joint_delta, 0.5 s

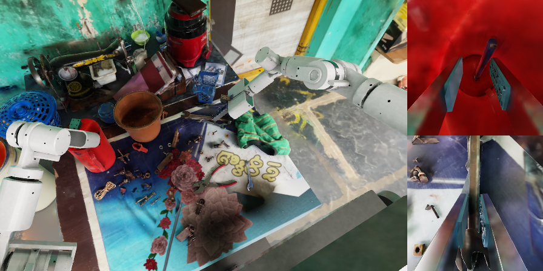R joints -17 91 -67 -15 25 -53 104, 602 -231 24, 18 65 -74, 83 -50 -23, 12. L joints -138 -89 128 -74 -25 84 -4, 651 245 148, 41 -22 -88, -55 -83 -5, 30. Camera 92 96 893, 45 -24 -86, -46 -89 0

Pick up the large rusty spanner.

R683477502179528636416488 L435493489465412572565499
